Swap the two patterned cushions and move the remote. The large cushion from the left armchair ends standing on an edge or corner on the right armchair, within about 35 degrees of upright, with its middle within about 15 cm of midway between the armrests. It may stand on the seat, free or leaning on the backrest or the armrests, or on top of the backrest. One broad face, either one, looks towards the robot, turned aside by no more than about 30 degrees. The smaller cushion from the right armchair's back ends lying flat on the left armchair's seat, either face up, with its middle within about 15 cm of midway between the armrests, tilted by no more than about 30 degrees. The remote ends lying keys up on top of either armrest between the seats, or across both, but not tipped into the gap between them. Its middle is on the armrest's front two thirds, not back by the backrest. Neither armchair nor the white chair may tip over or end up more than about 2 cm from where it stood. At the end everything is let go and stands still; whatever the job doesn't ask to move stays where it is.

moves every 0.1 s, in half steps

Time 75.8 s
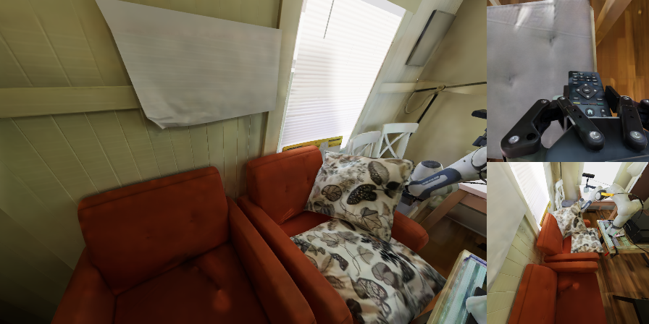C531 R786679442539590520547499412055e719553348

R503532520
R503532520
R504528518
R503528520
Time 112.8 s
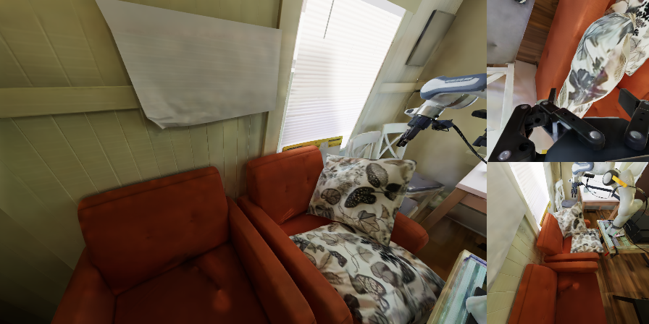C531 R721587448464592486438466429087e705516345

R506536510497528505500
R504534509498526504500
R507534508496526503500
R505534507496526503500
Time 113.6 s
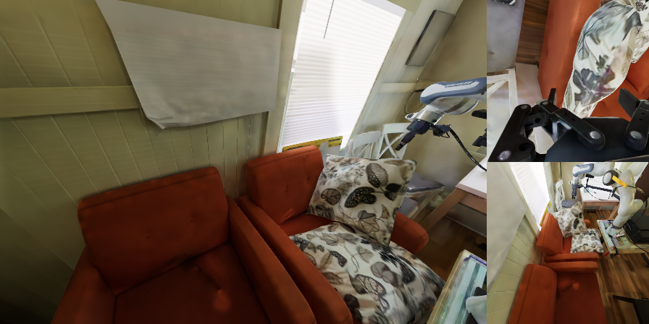C531 R721592448460591489431462439087e706516344

R507514508502510501500
R507514508502510501500
R506512505500508500500
R506508501
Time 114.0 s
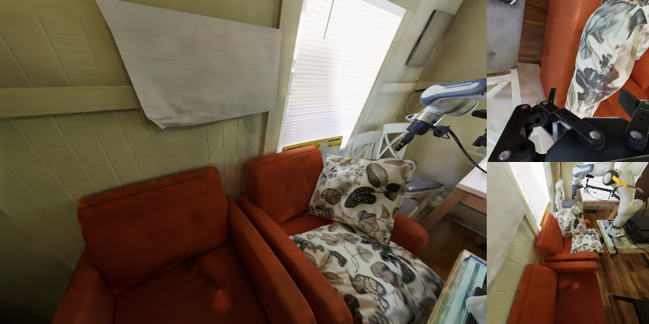C531 R722594449460591490429462441087e707516344

R502504501
hold
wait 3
R494502499499502502500
R488502496497504501500
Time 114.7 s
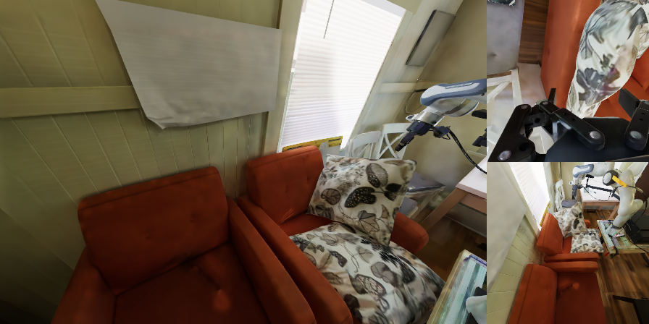C531 R722594449459591491428462442087e707516344

R485504494495506502500
R482504491493508501500
R479502489493508501500
R476500490493506501500
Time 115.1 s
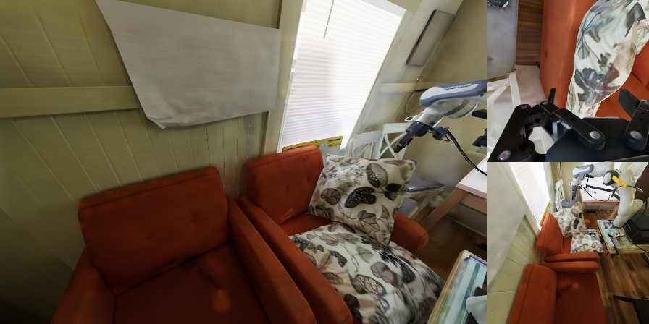C531 R720595448457590490426459447087e707516344

R479498489496504500500
R479496489496504500500
R480494487494506499500
R477492483494506499500
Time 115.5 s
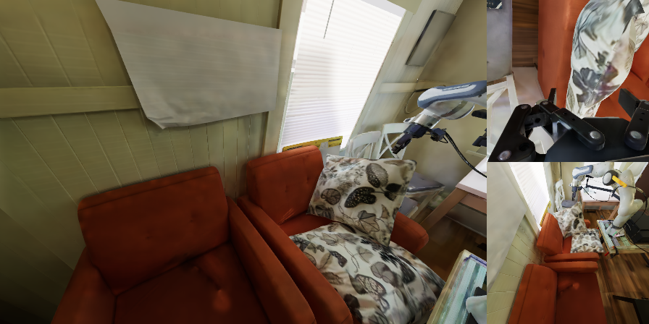C531 R718597448456589489425457450087e706516344

R475492483494506499500
R475490483494506499500
R474490480494506499500
R480490483494504499500
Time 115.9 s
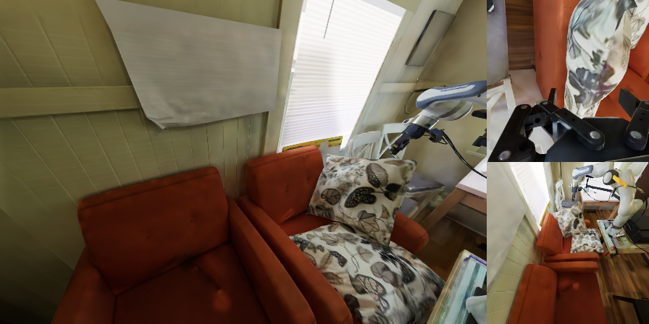C531 R715598447455588488424455454087e706515344

R481492481495504497500
R482494482
R481496481496504498500
R479498480
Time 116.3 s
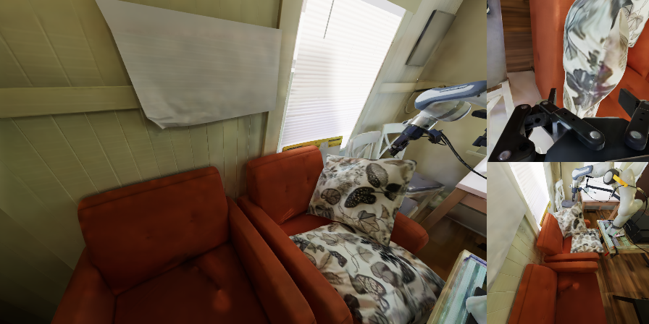C531 R713599446454588487423454457087e705514343

R482496479496502498500
R483498480
R483498480
R482500482496500498500
